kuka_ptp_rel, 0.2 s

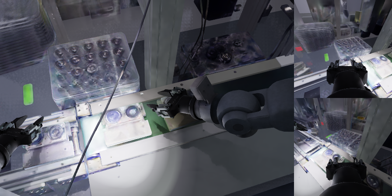R joints -114 -41 67 125 111 0 23, 503 -61 104, 64 46 -61, 58 -82 0, 57. L joints 87 -3 -54 -120 -91 31 -10, 523 300 135, 76 -29 -59, -36 -93 0, 49. Camera 120 76 778, 50 -15 -85, -28 -96 0

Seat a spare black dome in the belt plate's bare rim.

R: PTP_REL {A1 -3.19, A2 -5.85, A3 4.53, A4 -3.61, A5 5.25, A6 -0.28, A7 2.84}
R: GRIP(55.6)
L: PTP_REL {A1 0.56, A2 -0.08, A3 0.34, A4 0.07, A5 3.84, A6 -0.31, A7 5.61}
L: GRIP(20.5)
